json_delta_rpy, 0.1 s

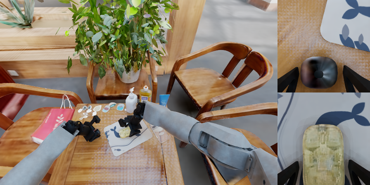R 590 124 21, -20 45 -87, 91 41 0, 73. L 578 331 18, 33 -37 -87, -74 -67 0, 64. Base. Camera 159 59 829, 69 0 -72, 0 -100 0

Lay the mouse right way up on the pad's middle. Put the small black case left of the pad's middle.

{"right": {"position": {"x": 2.6, "y": -3.8, "z": 16.7}, "rotation": {"roll": 0.4, "pitch": -0.3, "yaw": -1.5}, "grip": 0.88}, "left": {"position": {"x": 0.8, "y": 8.8, "z": 21.5}, "rotation": {"roll": -0.5, "pitch": -1.1, "yaw": 1.8}, "grip": 0.80}}
